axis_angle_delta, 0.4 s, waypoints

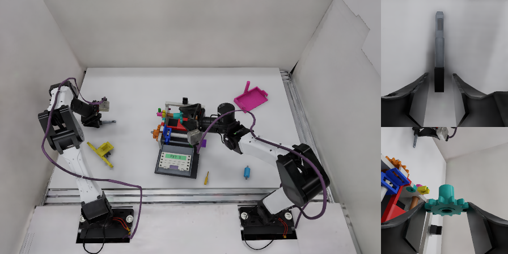R 325 11 222, 21 97 -14, 36 6 93, 56. L 437 421 19, 9 -50 -86, -98 -19 0, 34. Camera -170 -14 946, 53 -1 -85, -1 -100 0

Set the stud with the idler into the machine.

right position: -0.1 0.0 0.0; rotation: -0.55 0.83 0.04 0.1; gripper: 1.5
left position: -0.1 0.2 0.1; rotation: 0.23 -0.82 -0.52 0.9; gripper: 3.0
